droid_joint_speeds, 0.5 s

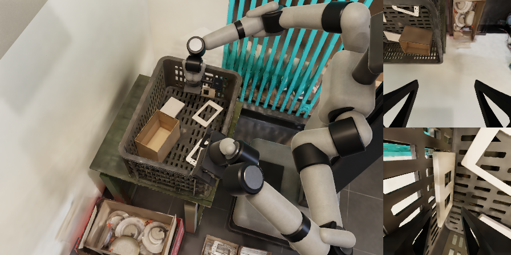R joints -56 19 -58 -64 -53 -58 -82, 482 -139 621, 2 -35 -94, -7 93 -35, 46. L joints 34 88 90 -120 18 -78 -92, 347 316 925, 55 -2 -84, 2 100 -2, 89. Camera 265 661 1702, 14 -49 -86, -96 -29 0

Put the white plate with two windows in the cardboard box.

[-0.01, -0.02, -0.04, 0.05, -0.03, 0.01, 0.07, 0.49, 0.00, 0.00, 0.00, 0.00, 0.00, 0.00, 0.00, 0.01]
